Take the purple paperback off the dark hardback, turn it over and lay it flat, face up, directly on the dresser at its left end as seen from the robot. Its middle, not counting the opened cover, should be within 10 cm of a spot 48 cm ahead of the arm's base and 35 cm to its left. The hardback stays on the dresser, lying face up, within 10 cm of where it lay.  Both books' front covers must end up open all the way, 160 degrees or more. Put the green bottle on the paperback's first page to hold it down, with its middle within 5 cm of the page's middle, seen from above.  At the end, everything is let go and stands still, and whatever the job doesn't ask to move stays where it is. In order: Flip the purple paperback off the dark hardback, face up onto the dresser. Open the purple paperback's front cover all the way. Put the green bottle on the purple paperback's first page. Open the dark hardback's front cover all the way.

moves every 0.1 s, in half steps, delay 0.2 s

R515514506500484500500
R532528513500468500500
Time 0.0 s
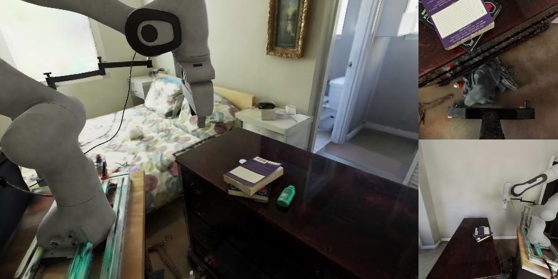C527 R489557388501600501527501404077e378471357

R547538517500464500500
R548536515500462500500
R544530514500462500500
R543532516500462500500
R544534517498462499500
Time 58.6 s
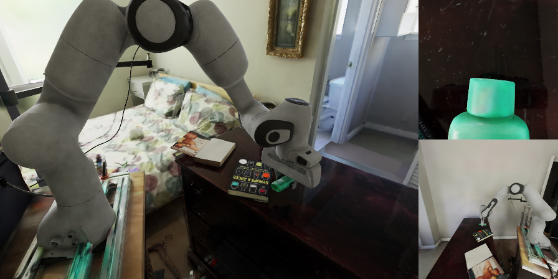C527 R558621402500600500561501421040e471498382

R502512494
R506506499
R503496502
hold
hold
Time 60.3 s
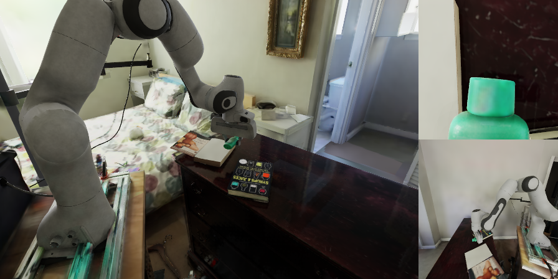C527 R514618470499600499591501458040e452492407

R481502513e493500507
R508500496
R507500497
hold
hold
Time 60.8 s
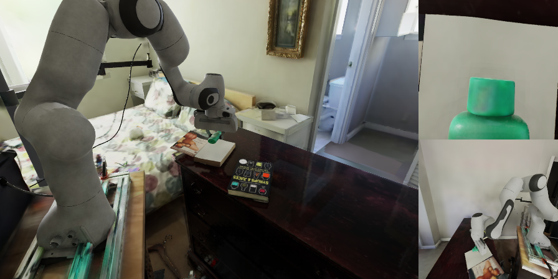C527 R501618481499600499595500468040e445492412

hold
hold
R500520500
R500538500
R502550501
R503546502
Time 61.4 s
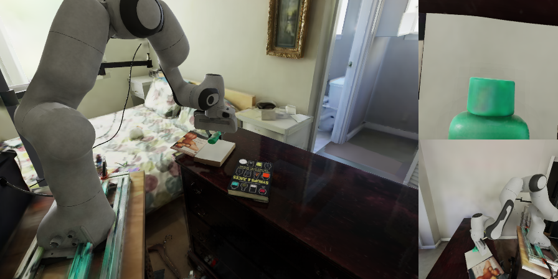C527 R500620481499600499595501468040e446493412

R503534502
R500528503
R500522503
R500518503
R500510503
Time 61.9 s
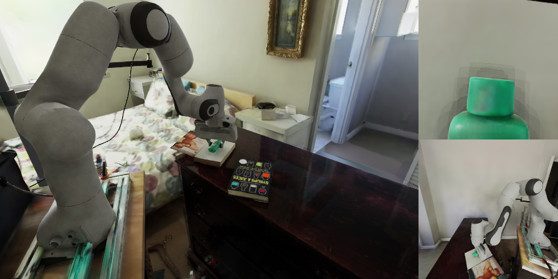C527 R500630481499600499595501468040e449498416

R502506501
R500502500501500498522
R500502500501500498522
R500502500501500498515
hold
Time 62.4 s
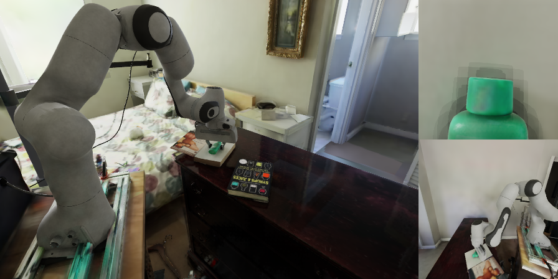C527 R500632481499600499595500468046e449500417

hold
hold
hold
hold
R500474500
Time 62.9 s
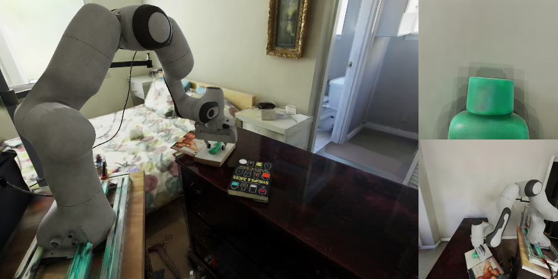C527 R500632481500600500595500468060e449499417

R500446500
R498412499499500502518
R495402496497500500518
R497410498499500502509
R498420496
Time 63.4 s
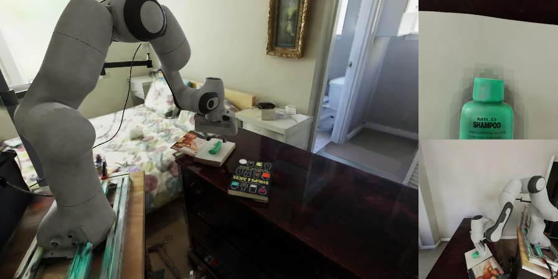C527 R501623482500600500595500468069e447494414

R498456496
R498488496
R497508498
R499504502
R500496503
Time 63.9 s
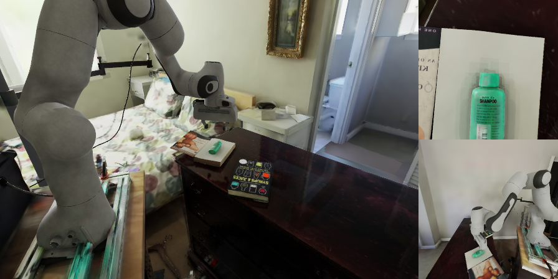C527 R500607481500600499595500467077e441486407

hold
hold
hold
hold
R507504490498500496500e500500500
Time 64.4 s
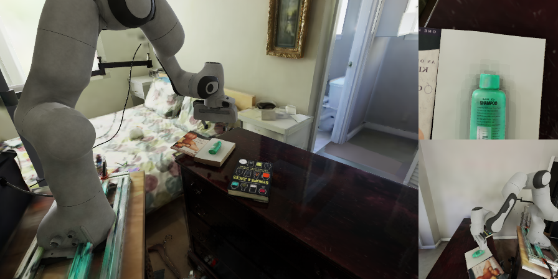C527 R500607482500600499595500468077e442486408

R525518466494502488500e498502503
R546532432489504477500e497504508
R561542406485504469500e495504511
R563542393486504465500e492506514
R559534387489502465500e488506516
R546526385491498469500e487504515
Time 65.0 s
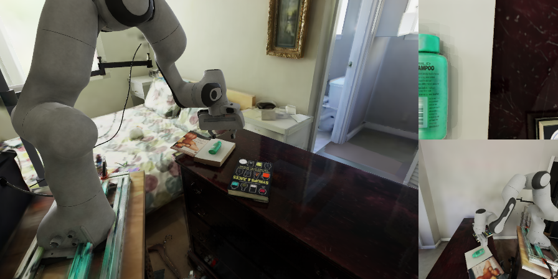C527 R511614466515598491592482466077e441487409

R533516390493496473500e485502514
R518510404496494478500e485500511
R505504422499494484500e485500511
R498502442500496490500e487500508
R498498469499498494500e490500507
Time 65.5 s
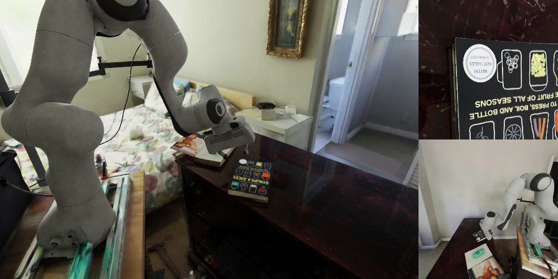C527 R520619440537592485586460469077e439487411

R500500490e494502505
hold
hold
hold
hold
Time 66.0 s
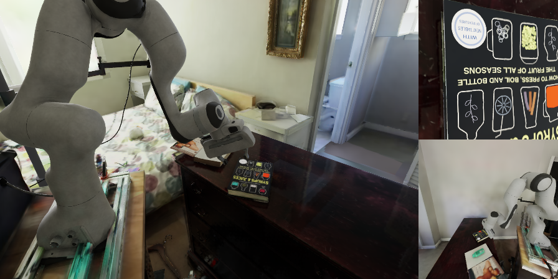C527 R520619431541590485585457471077e437487412

hold
hold
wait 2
R506522499
R511544495500498500500
R514556495
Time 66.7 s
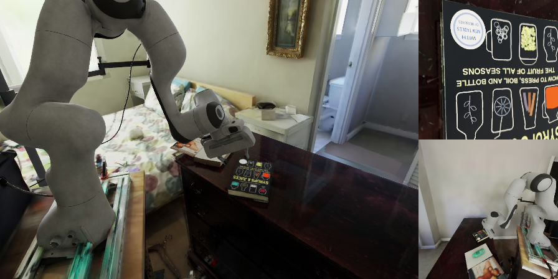C527 R520619431541590485585456471077e438488413

R514550498503498500500
R510534500
R507532500
R508520499
R514506498
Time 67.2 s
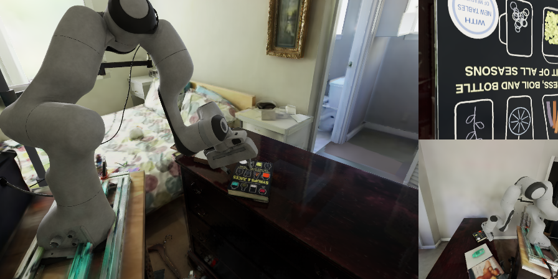C527 R523631430542590486585456473077e442497420

R514498495
R510498497
R507500500
R508498499
R508498496
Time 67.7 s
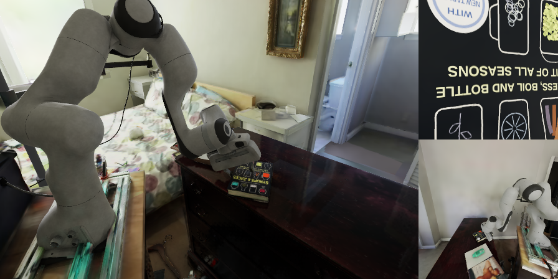C527 R526632429542590486585456472077e445500420

R505496496
R504488498
R504480498
R501470498
R500466497
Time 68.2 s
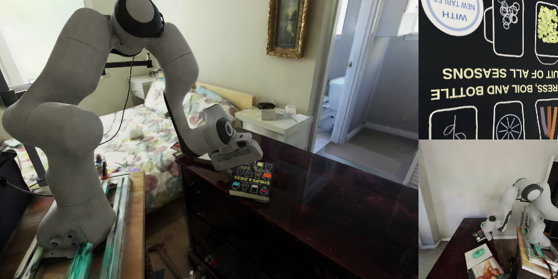C527 R527631429542590486585456472077e445499419

R505460496
R512456494
R520444490
R525436489
R532436486
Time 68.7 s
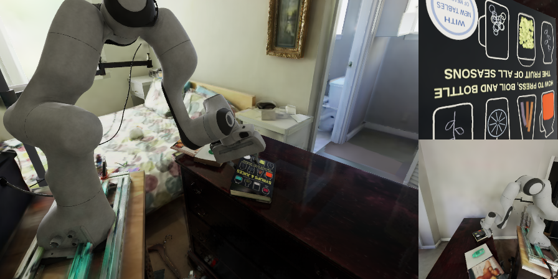C527 R529623429542590486585456472077e444492413

R538444485
R545456486
R551460485
R555466483
R556470481
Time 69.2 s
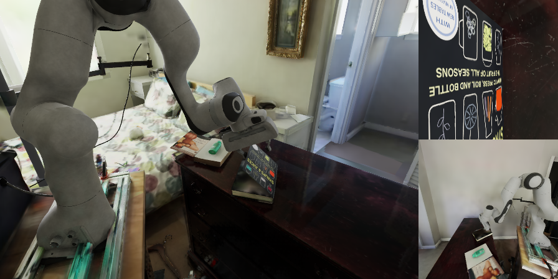C527 R540607425542590486585456472077e446484400

R556476481
R559478483
R562486483
R565490482
R564498480
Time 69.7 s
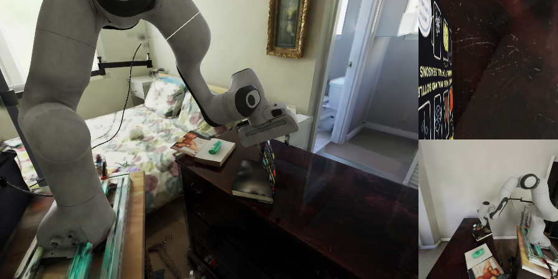C527 R555600420542590486585456472077e451485395

R564502480
R563512481
R562518483
R558526485
R558530485
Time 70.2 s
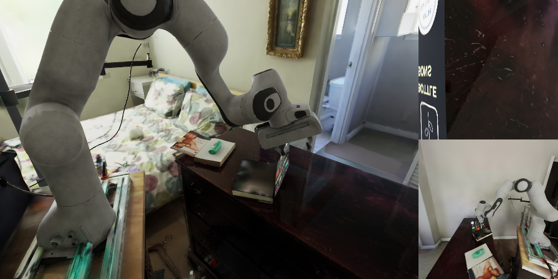C527 R571601415542590486585456472077e461492393

R552538486
R549542486
R543544489
R539544491
R530544492
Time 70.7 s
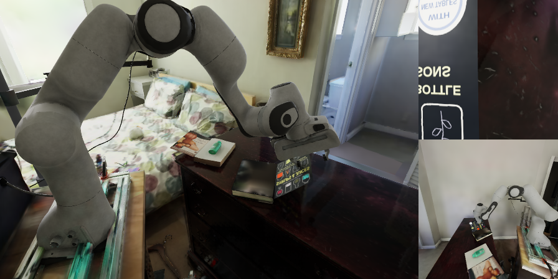C527 R583610411541590486585456472077e470502392

R525542493
R518532496
R514522498
R507508500
R504500501
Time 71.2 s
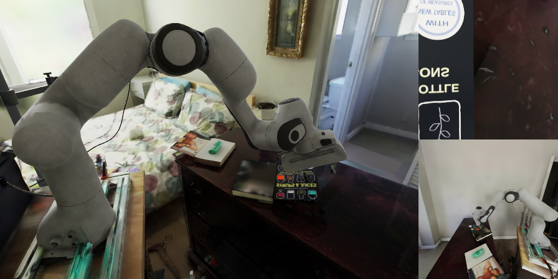C527 R590623409541590486586456472077e477514392

R500478500
R500460500
R493430500
R487416501
R490446500
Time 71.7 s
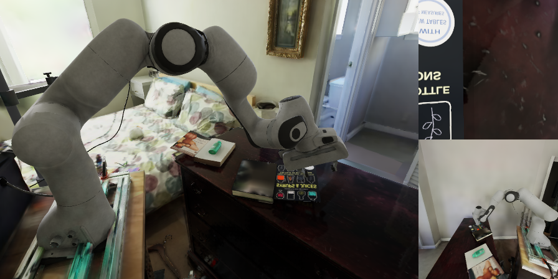C527 R591618409542590486585456472077e477513392

R494486498
R498512499
hold
R504490498
R502492497
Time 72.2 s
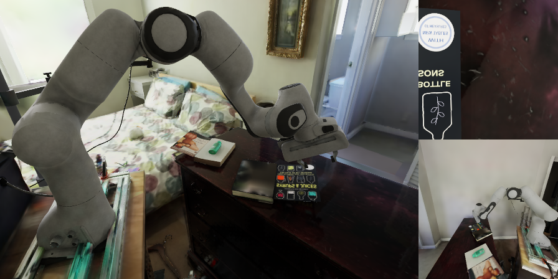C527 R589611409541590486586457472077e474506391

hold
hold
hold
hold
hold
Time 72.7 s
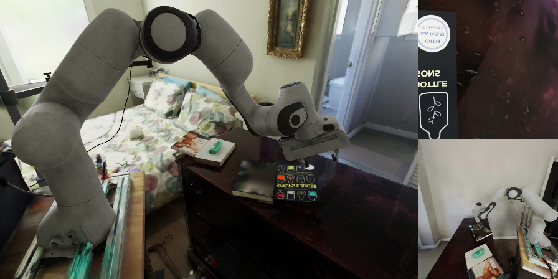C527 R589610409541590486586456472077e473506390

hold
hold
hold
hold
hold
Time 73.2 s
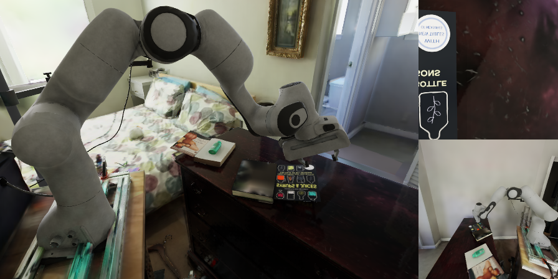C527 R589610409541590486586456472077e473506390

hold
hold
hold
hold
hold
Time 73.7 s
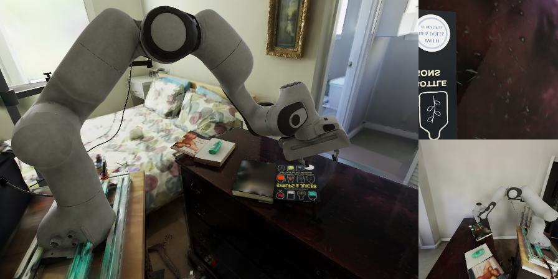C527 R589610409541590486586456472077e473506390

done
